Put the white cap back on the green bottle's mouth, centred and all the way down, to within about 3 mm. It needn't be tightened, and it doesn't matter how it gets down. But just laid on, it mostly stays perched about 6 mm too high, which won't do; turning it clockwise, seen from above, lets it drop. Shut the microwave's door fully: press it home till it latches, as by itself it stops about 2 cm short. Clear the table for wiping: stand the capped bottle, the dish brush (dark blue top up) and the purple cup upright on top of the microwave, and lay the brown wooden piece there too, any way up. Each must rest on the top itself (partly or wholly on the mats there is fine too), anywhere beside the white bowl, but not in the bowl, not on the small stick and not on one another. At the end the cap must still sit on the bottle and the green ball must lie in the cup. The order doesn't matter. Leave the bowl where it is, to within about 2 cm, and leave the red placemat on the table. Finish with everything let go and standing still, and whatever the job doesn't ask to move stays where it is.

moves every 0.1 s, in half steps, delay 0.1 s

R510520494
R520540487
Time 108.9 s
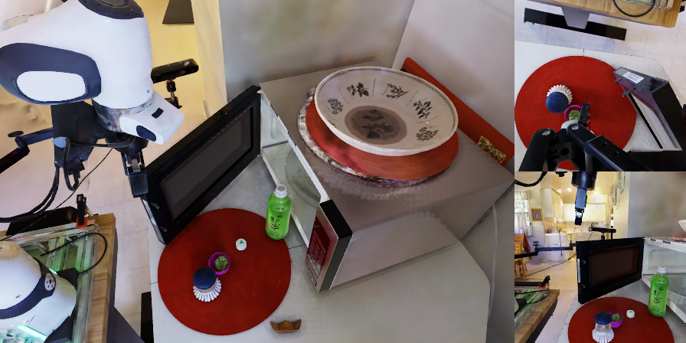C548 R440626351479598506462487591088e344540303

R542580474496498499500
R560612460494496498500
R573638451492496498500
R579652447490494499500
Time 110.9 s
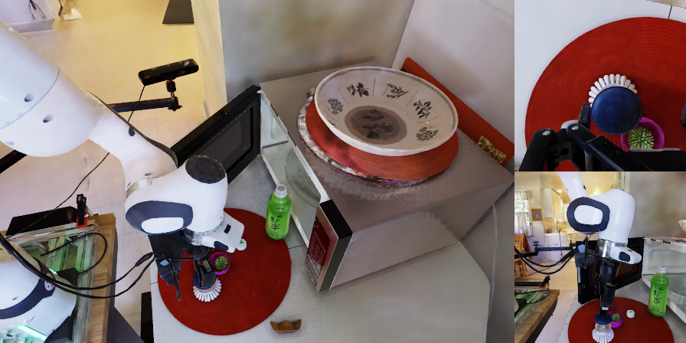C548 R464691334483598493455499589088e400537321

R512500495
R509500496
R504502499
hold
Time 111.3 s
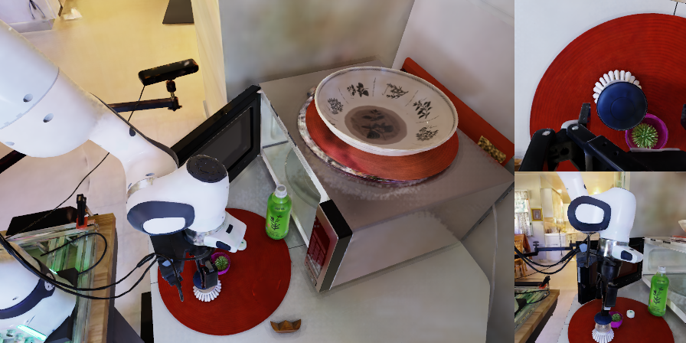C548 R465691333485599493455500589088e400537321

hold
hold
hold
hold
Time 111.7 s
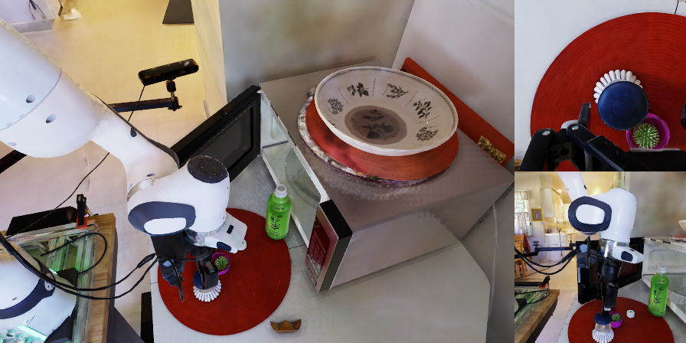C548 R465691333484598492455500589088e401538321

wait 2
R503518497
R506536493
R505550491
R501558488
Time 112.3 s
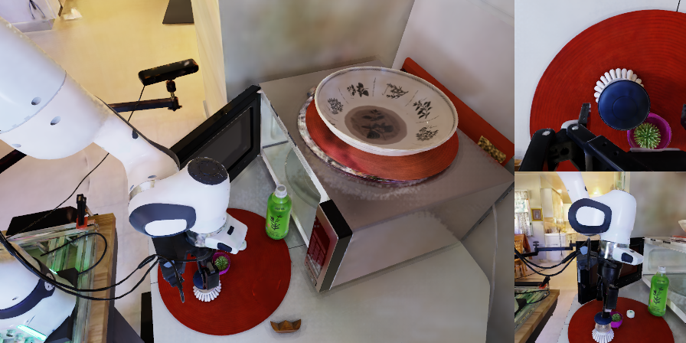C548 R466693333485599493455500589088e403538321

R501550490
R500538492
R502522494
R502508494
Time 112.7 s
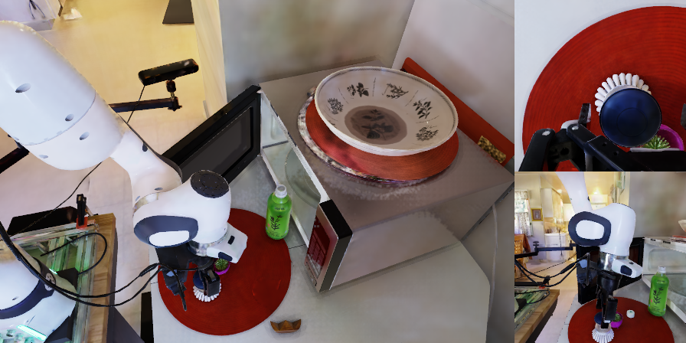C548 R465700332484598492456500590088e410541323

R504500495500498500479
R502496494500498500479
R501496496500500500480
R499496496
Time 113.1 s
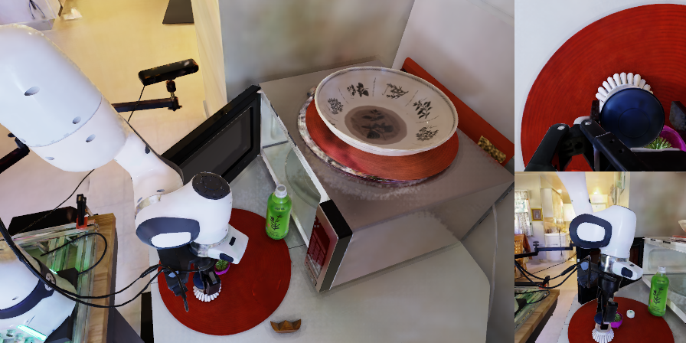C548 R466701332484598492455500589069e411542323

R499496496
R499496498
R499496498
hold
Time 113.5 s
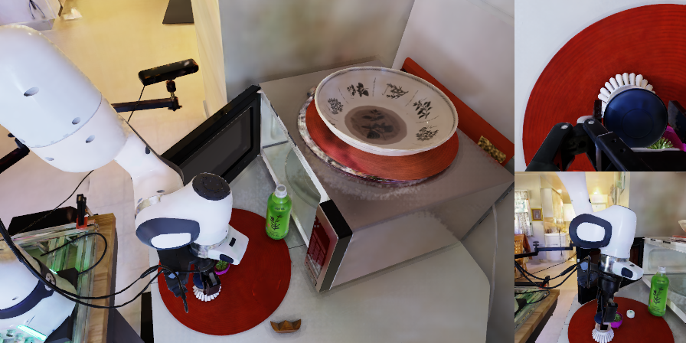C548 R466701332484598492456500590067e411542323

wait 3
R498498499502498501460
R498498499502498501460
R498498499502498501460
R498498501500500500460
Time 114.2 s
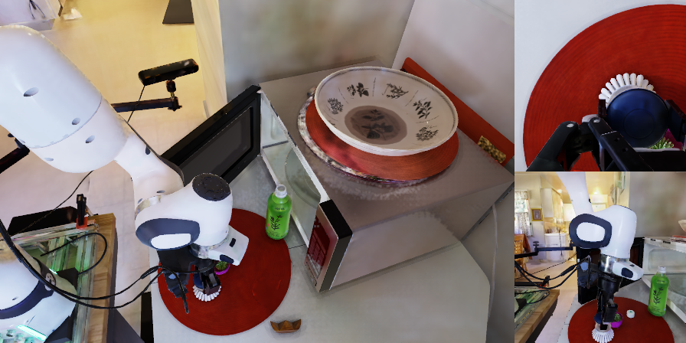C548 R466701331484598492455500589060e411542323

R497498503500500500460
R497498503500500500460
R497498503
R497498503
R497498503
R497498503
R497498503
R497498503
R498498501
R498498501
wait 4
R498474499
R500450500
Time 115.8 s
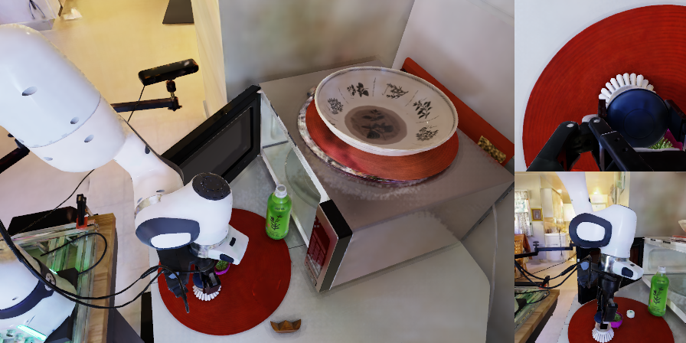C548 R466701331484598492455500589060e410541323

R522402502500496500490
R543364503501490498490
R569338504501480498490
R590328506503472497490
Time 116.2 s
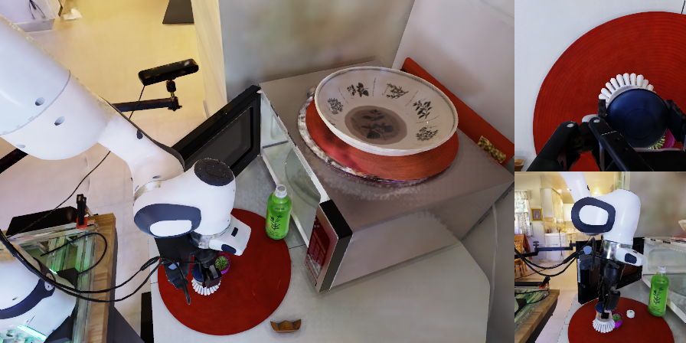C548 R468689332483598492453500588060e401538321

R602332505501464498490
R611344505501460498490
R617354505498456499490
R623360504498454499490
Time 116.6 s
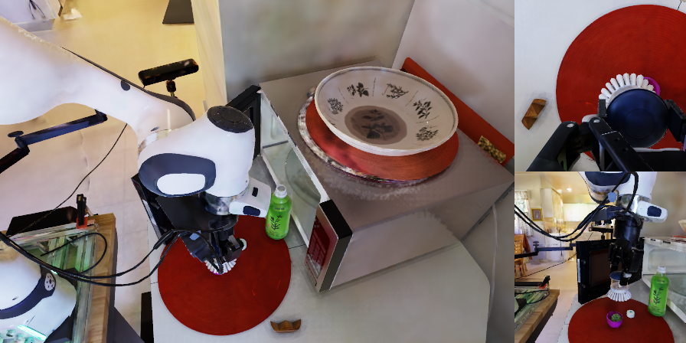C548 R480662333487599491439499579060e389535317

R626362503496450501490
R628362504496450501490
R630366508496450501490
R635372514495450503490
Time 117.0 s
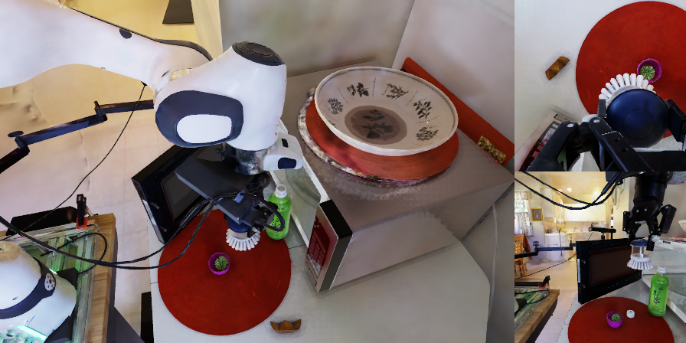C548 R494638334490599489421499562060e389534317

R648398526495452503490
R662420536493454504490
R684448546493456504490
R702466551493458504490
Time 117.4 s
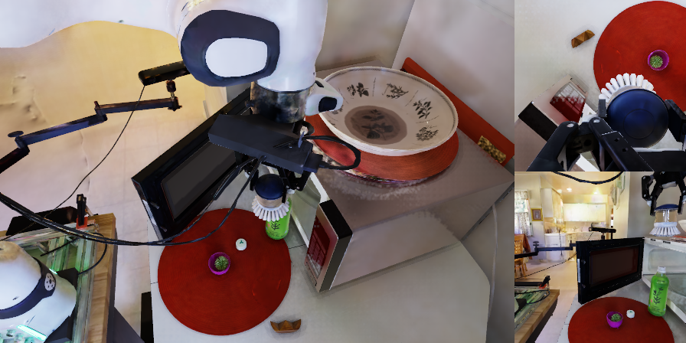C548 R509617338495599487409500541060e397537320

R706488550493462504490
R705504545493466504490
R681528535493474502490
R656546528495480503490
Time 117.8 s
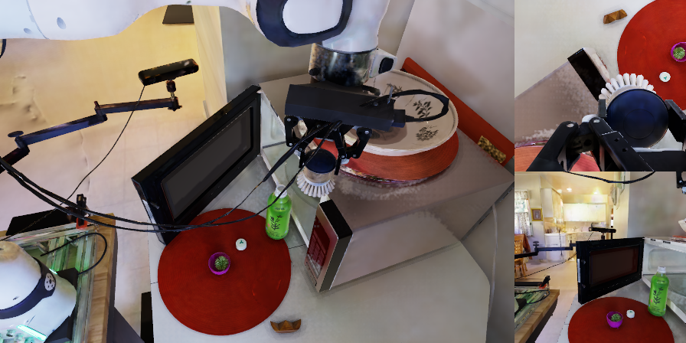C548 R531611346496599486403500524060e417546326

R616566515496486501490
R583576506496488501490
R557570497496492501490
R541560493496494499490
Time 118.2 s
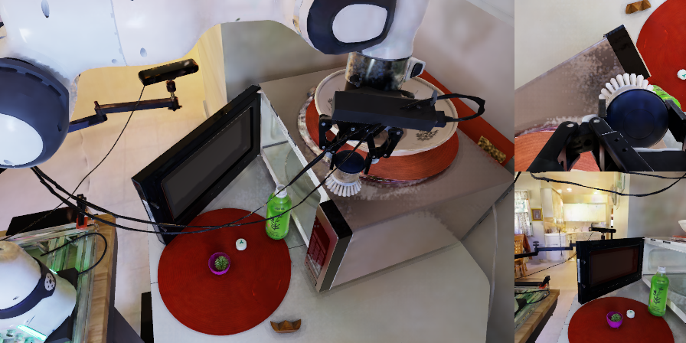C548 R544617350496599484401499517060e431558331

R538548492
R536544491
R533546492
R532548490
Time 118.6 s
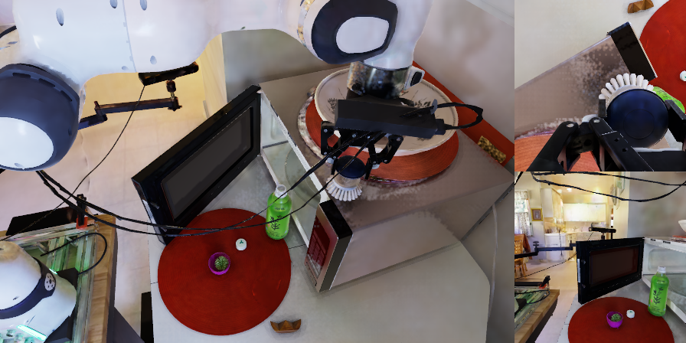C548 R545620350496599484401498516060e432559331

R530546489
R530542489
R530538489
R530536489
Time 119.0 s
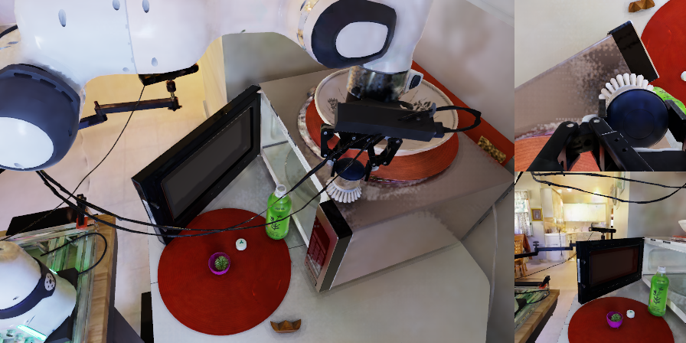C548 R545622350496599484401498516060e433559331

R530536489
R530536489
R525534492
R518524495
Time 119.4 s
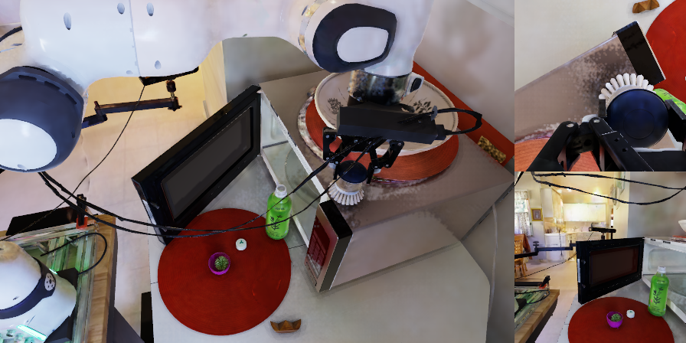C548 R547624350497598483401499515060e433560331

R511510497
R504500499
R504500499
R504500499
